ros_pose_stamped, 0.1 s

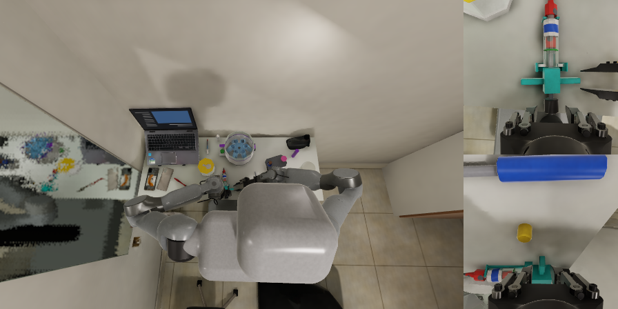R 284 49 29, -10 76 -64, -99 -12 1, 30. L 232 107 44, 3 -14 -99, 12 -98 14, 48. Camera 29 41 1296, 36 2 -93, 2 -100 -2
right_pose: {position: {x: 0.2837, y: 0.0495, z: 0.0285}, orientation: {x: -0.678, y: 0.601, z: 0.319, w: 0.277}}
right_gripper: {position: 0.0304}
left_pose: {position: {x: 0.2317, y: 0.1071, z: 0.0437}, orientation: {x: 0.995, y: 0.063, z: 0.008, w: 0.071}}
left_gripper: {position: 0.0476}

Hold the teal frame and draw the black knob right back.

right_pose: {position: {x: 0.2798, y: 0.0649, z: 0.0163}, orientation: {x: -0.678, y: 0.600, z: 0.321, w: 0.278}}
right_gripper: {position: 0.0300}
left_pose: {position: {x: 0.2295, y: 0.1050, z: 0.0238}, orientation: {x: 0.996, y: 0.062, z: 0.006, w: 0.070}}
left_gripper: {position: 0.0468}
